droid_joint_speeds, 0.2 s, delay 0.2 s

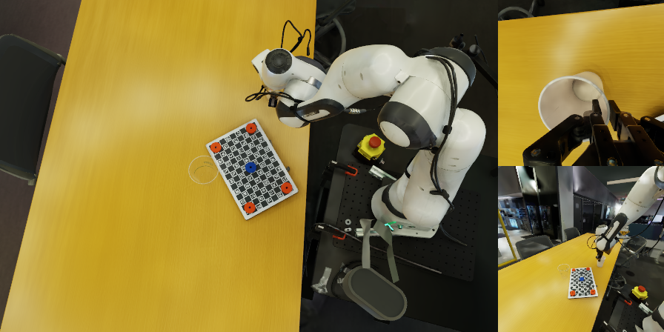R joints -8 12 -17 -137 -20 156 -15, 475 -246 95, 3 -24 -97, -13 96 -24, 13. Camera 370 421 1404, 8 -29 -95, -96 -29 0

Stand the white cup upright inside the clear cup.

[0.00, 0.00, 0.00, 0.00, 0.00, 0.00, 0.00, 0.92]
